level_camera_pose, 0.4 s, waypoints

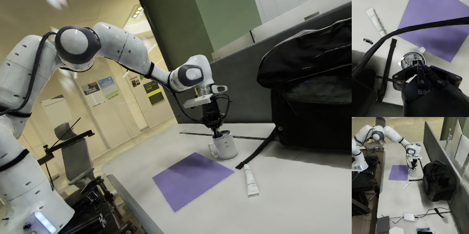R 74 288 792, -13 98 -13, -73 -1 69, 0. Camera 396, -8 18 98, 92 39 0
R519572448487598487427499569000

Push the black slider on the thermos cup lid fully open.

R520573447487598487428499569000
